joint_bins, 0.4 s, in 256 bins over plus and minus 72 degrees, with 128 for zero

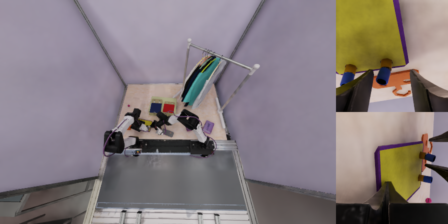R joints 59 126 67 16 -49 -106, 173 189 19, -40 80 -43, 11 52 85, 0. L joints -7 68 36 -59 -4 105, 170 332 44, -2 6 -100, -93 36 4, 52. Camera -164 -15 962, 47 3 -88, 1 -100 -3

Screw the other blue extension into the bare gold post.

128 128 128 128 128 128 0 128 128 128 128 128 128 145
